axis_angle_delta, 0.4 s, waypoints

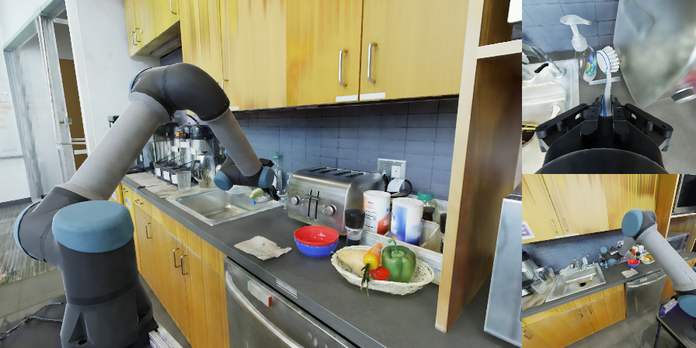R 710 330 89, 63 -13 -77, -19 -98 1, 15. Camera -55 -538 416, 61 77 -19, 78 -63 -2

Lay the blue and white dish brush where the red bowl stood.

position: -10.5 -0.3 -2.0; rotation: 0.52 -0.85 0.11 0.3; gripper: 0.0
